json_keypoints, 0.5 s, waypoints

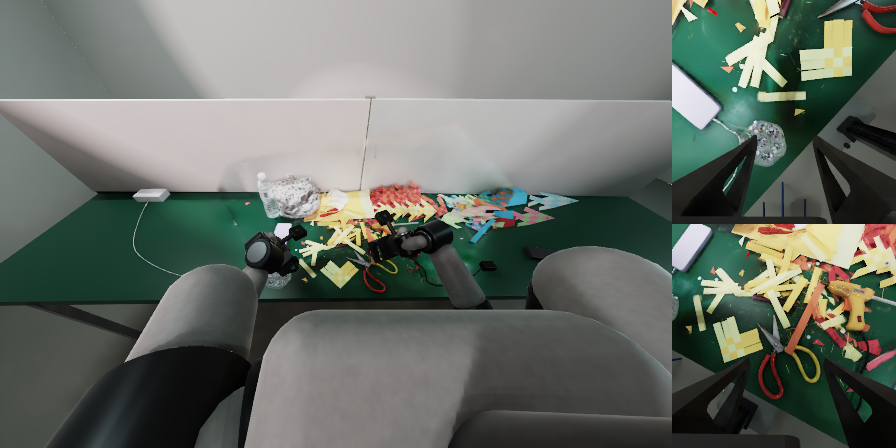R 449 -93 133, 48 27 -83, 44 -90 -3, 90. L 405 214 112, 22 -26 -94, -76 -65 0, 68. Base. Camera 62 60 658, 69 0 -72, 0 -100 0
{"right": {"points": [391.3, -125.5, 233.1, 425.2, -44.3, 134.8, 473.5, -142.5, 131.4]}, "left": {"points": [378.0, 245.6, 224.5, 371.4, 185.9, 111.7, 437.9, 242.9, 111.7]}, "base": [0.0, 0.0, 0.000]}

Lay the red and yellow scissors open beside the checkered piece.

{"right": {"points": [393.2, -129.7, 234.7, 428.9, -49.8, 135.8, 476.4, -149.0, 134.0]}, "left": {"points": [378.9, 245.6, 223.7, 371.2, 185.6, 111.2, 437.5, 242.8, 110.2]}, "base": [0.0, 0.0, 0.001]}
